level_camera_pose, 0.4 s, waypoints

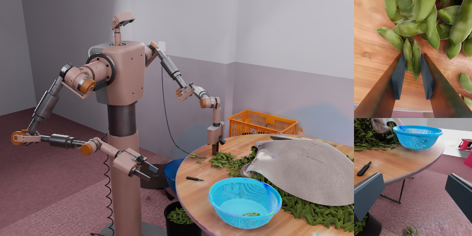R -113 762 1372, 87 36 -34, -35 -3 -93, 78. L 211 845 1764, 0 100 0, -52 0 -85, 19. Camera 859, 0 34 94, 100 0 0
R472691593587536466465497407078 L553711691500600500448500415019

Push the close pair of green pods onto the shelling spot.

R471691593 L551704691500600501448501415018
